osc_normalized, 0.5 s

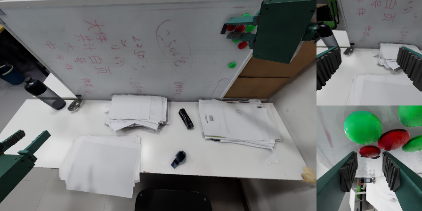R 668 -145 431, 70 66 -29, 0 -40 -92, 36. L 354 466 285, 92 0 -39, 1 -100 3, 80. Camera 257 55 634, 53 7 -85, 5 -100 -4

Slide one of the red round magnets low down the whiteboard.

[0.005, 0.003, 0.003, -0.006, 0.002, 0.009, 0.59, 0.000, 0.000, 0.000, 0.000, 0.000, 0.000, -1.00]
